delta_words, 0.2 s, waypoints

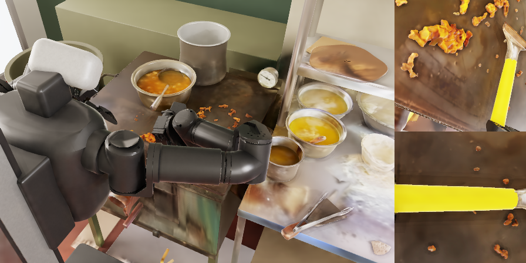R -65 978 890, 9 96 27, 95 0 -31, 28. L -288 933 997, 70 71 3, 4 0 -100, 92. Camera 1006, 1 68 74, 100 -2 0

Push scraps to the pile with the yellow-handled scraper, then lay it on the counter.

R right 2 up 26 away 7 tipaway 0 close 4 L right 0 tipnear 1 close 1
